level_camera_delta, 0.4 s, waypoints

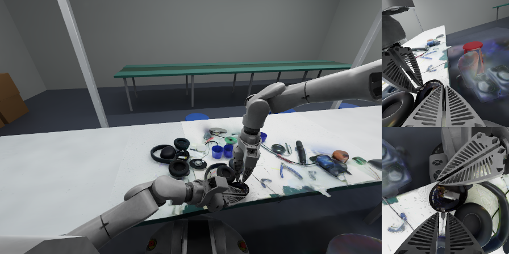R 218 542 468, -1 100 -5, -98 0 19, 17. L 198 545 384, 86 44 26, 15 27 -95, 4. Base. Camera 578, 0 51 86, 100 0 0

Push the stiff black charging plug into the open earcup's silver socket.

R500491501500500500499 L500500500500500500496 B500500500
